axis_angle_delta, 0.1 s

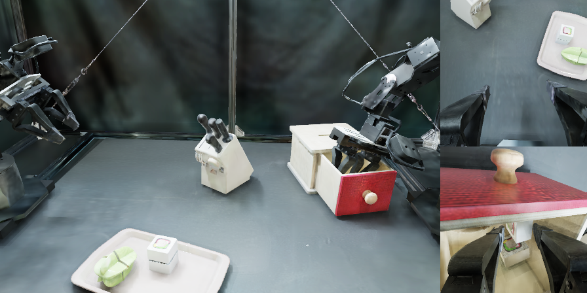R 92 -245 52, -10 35 -93, -37 85 36, 31. L 16 291 182, 6 -76 -65, -100 -9 1, 69. Camera -583 -35 416, 92 6 -40, 7 -100 0

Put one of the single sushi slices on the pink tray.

right position: 0.3 -0.3 -0.4; rotation: -0.85 -0.52 0.02 3.2; gripper: 3.2
left position: 0.0 0.0 0.0; rotation: 0.71 -0.34 0.61 0.1
